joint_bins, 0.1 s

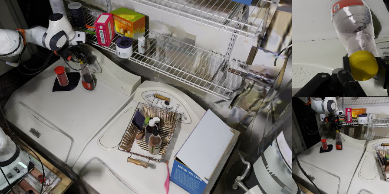R joints -11 3 15 -116 -4 133 12, 620 32 246, 22 -2 -98, 10 100 0, 36. Camera -51 -902 1210, 52 36 -77, 57 -82 0

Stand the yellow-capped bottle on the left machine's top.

128 128 128 128 128 128 128 1
